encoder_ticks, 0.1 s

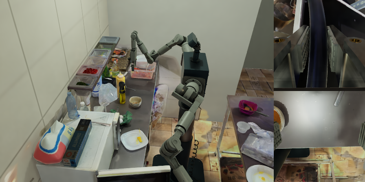R joints -54 75 121 -106 19 148 -1, 456 -425 293, 0 -2 -100, -3 -100 2, 81. L joints 64 28 86 -67 90 112 -4, 86 719 145, 53 -52 -67, 68 73 -2, 19. Camera 146 1552 1404, 12 -82 -56, -99 -14 0
1433,2907,3422,843,2267,3737,2035,81,2777,2371,3025,1290,3075,3326,2004,19

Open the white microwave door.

1433,2907,3422,843,2267,3737,2035,81,2830,2370,3025,1466,3043,3325,1909,8
